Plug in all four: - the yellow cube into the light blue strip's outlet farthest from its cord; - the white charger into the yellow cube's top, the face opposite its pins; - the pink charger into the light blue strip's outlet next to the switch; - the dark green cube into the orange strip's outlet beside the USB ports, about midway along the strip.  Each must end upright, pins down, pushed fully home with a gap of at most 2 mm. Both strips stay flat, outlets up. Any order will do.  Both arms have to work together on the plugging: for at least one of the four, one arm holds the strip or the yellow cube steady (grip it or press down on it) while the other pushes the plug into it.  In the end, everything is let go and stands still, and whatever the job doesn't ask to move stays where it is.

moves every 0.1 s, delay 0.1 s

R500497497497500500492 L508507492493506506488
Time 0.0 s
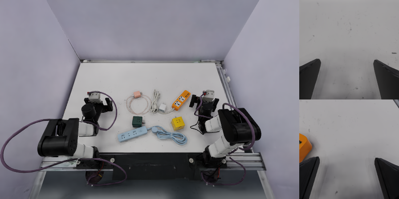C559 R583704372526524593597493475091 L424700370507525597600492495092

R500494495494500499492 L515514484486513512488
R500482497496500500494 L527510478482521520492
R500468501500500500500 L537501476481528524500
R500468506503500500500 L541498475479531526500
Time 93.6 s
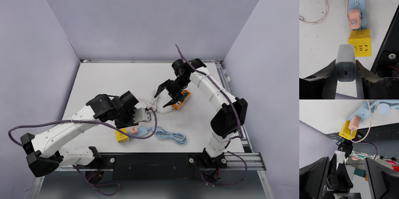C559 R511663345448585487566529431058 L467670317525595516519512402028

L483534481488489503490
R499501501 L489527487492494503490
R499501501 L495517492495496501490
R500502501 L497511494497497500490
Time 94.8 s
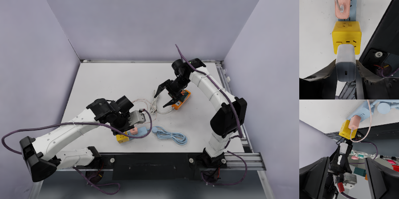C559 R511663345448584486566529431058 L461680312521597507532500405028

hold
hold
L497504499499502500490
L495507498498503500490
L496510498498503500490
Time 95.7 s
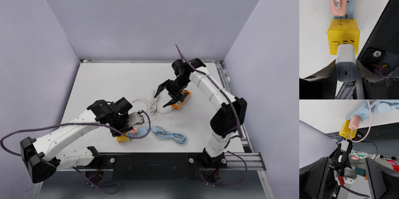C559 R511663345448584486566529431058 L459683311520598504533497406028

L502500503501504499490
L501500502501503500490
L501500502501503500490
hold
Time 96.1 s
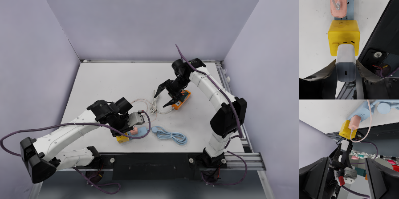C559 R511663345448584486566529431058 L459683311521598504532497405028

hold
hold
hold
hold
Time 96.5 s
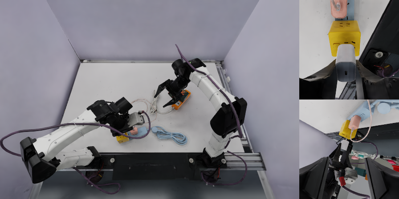C559 R511663345448584486566529431058 L460683311521598504530498405028

L501502501
L502504501
L501506501
L500507500
L500507500
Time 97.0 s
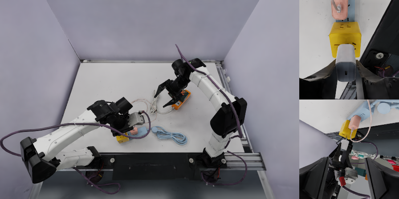C559 R511663345448584486566529431058 L460683312522597505530498404028

L500506500
L500505500
L500505500
L500506499
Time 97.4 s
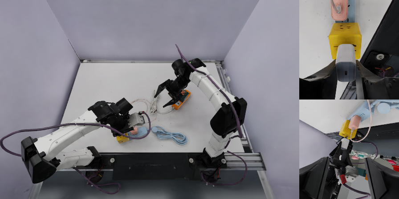C559 R511663345448584486566529431058 L460685312522597505530498404028

L499508499
L499507499
L499504499
hold
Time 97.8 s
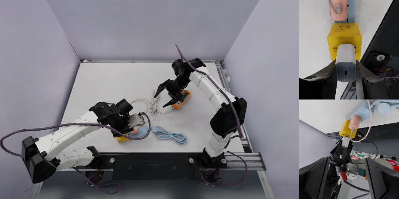C559 R511663345448584486566529431058 L460687311521598504530498404028

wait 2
L500503499
L500506499
L500508499
L500508500
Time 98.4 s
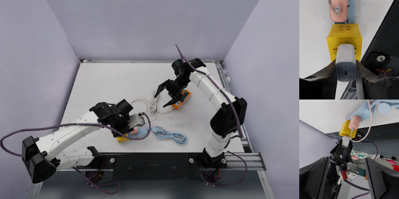C559 R511663345448584486566529431058 L460688311521598504530498404028

L500508500
L500510500
L500512500
L500514499
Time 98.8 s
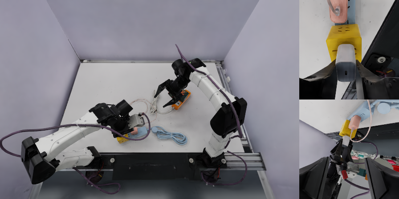C559 R511663345448584486566529431058 L460688312522597505530498404028

L499514499
L500512500
L500510500
L500510500
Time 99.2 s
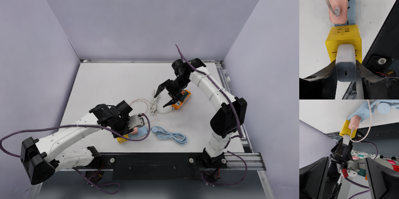C559 R511663345448584486566529431058 L460689311523597505529498404028

L500509500
L500509500
L500509500
L500509500
L500510499
L500509500
L500509500
L500509500
L500509499
L499506499499500502516
L499503499498500502516
L499503499499500502516
L500501500
L493487495497500503500
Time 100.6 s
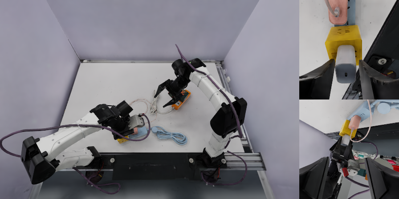C559 R511663345448584486566529431058 L460690311522597505529498404043

L487474490495501505500
L477456494497498504500
L470444501499496501500
L452453511502487499500
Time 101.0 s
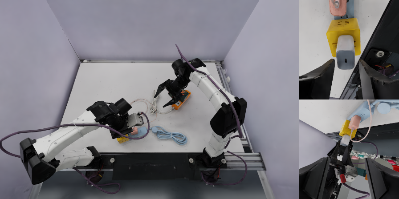C559 R511663345448584486566529431058 L457682312521598504530498405043

L440465516504482497500
L441479513503482498500
L453485510502485498500
L473489506501492498500
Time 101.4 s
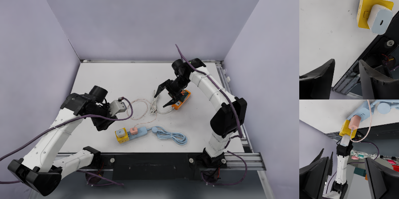C559 R511663345448584486566529431058 L440672319522596515553502415043

L485491504500495498500
L494493501
L499493499
L501494499
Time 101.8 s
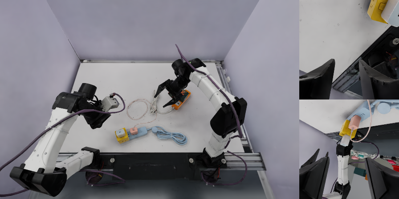C559 R511663345448584486566529431058 L434671320521596518559502419043

L501495498
L501495499
L501495499
L501496499
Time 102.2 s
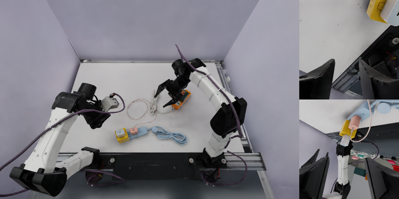C559 R511663345448584486566529431058 L434670320522596518558502419043

L500498499
hold
hold
hold
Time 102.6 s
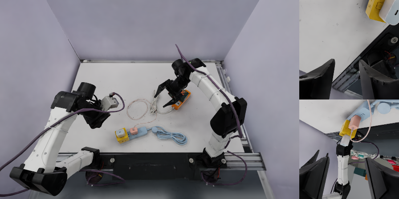C559 R511663345448584486566529431058 L434670320523596517558501419043

hold
hold
hold
hold
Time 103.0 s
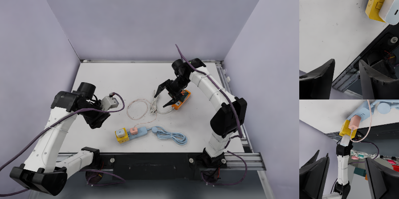C559 R511663345448584486566529431058 L434670320523596517558500419043

hold
hold
hold
hold
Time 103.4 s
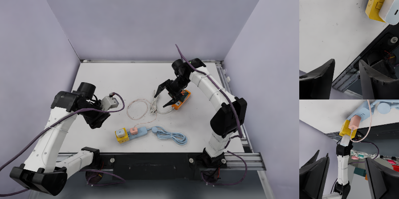C559 R511663345448584486566529431058 L434670320523596517558500419043

hold
hold
hold
hold
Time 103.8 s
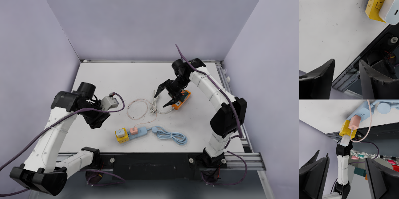C559 R511663345448584486566529431058 L434670320523596517558500419043

done
